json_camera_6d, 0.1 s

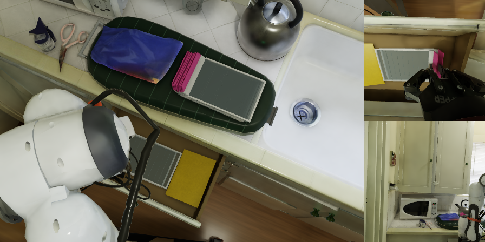R -223 98 1143, 1 29 96, -92 -37 12, 25. Camera 997, 0 -28 -96
{"arm": {"position": [-0.223, 0.098, 1.143], "rotation": [-0.386, 0.883, -0.266, -0.922, -0.367, 0.121], "gripper": 0.025}}

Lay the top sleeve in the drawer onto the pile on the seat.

{"arm": {"position": [-0.225, 0.095, 1.153], "rotation": [-0.384, 0.887, -0.257, -0.923, -0.367, 0.112], "gripper": 0.025}}
